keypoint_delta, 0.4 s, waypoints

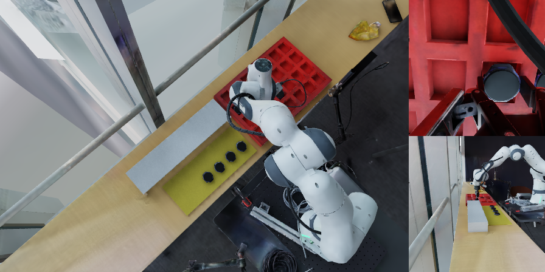R 239 1412 599, 1 100 0, -69 0 -72, 48. Camera 1466, 1 96 28, 100 -1 0

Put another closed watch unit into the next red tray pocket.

R499505499470500471526500529
